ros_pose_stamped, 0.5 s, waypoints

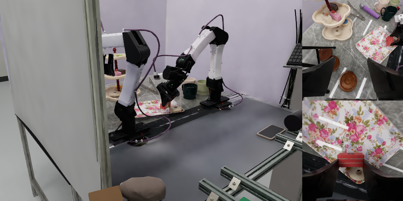R 100 -1 64, 60 22 -77, 36 -93 1, 62. L 250 270 247, 44 -83 -34, -88 -47 0, 85. Camera -881 879 583, 73 -58 -36, -62 -78 0
right_pose: {position: {x: 0.1002, y: -0.0013, z: 0.0641}, orientation: {x: -0.924, y: -0.173, z: -0.335, w: 0.058}}
right_gripper: {position: 0.0617}
left_pose: {position: {x: 0.2497, y: 0.2700, z: 0.2470}, orientation: {x: 0.703, y: -0.422, z: 0.491, w: 0.294}}
left_gripper: {position: 0.0852}

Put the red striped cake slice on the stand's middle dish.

right_pose: {position: {x: 0.1003, y: -0.0019, z: 0.0902}, orientation: {x: -0.924, y: -0.168, z: -0.337, w: 0.060}}
right_gripper: {position: 0.0548}
left_pose: {position: {x: 0.2498, y: 0.2699, z: 0.2472}, orientation: {x: 0.702, y: -0.422, z: 0.492, w: 0.295}}
left_gripper: {position: 0.0863}
